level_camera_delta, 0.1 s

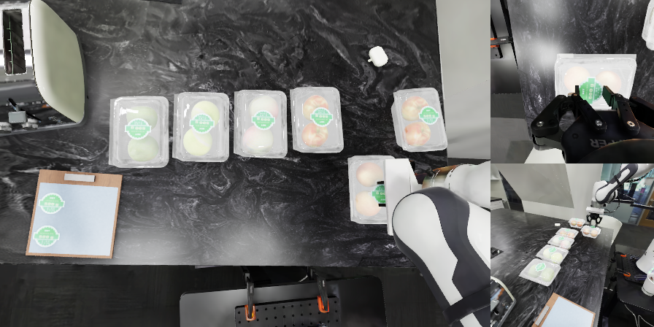R 399 596 8, -1 100 -1, 1 1 100, 48. Camera 700, 11 99 13, 99 -11 0

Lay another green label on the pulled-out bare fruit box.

R506501514501501499460
